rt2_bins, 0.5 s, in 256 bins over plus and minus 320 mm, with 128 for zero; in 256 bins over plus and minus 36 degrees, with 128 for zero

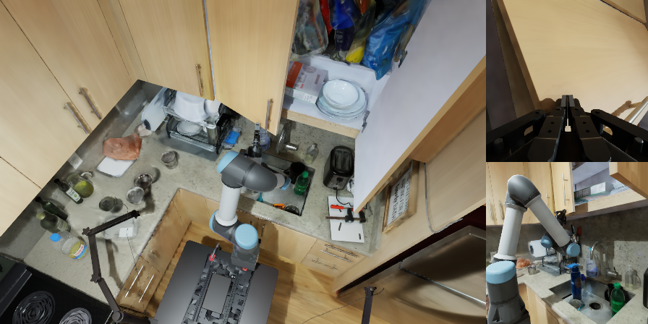R 473 81 761, 70 12 70, -69 -12 71, 1. Camera -444 -110 1876, 52 15 -84, 28 -96 0

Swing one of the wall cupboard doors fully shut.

0 145 122 128 127 138 119 255
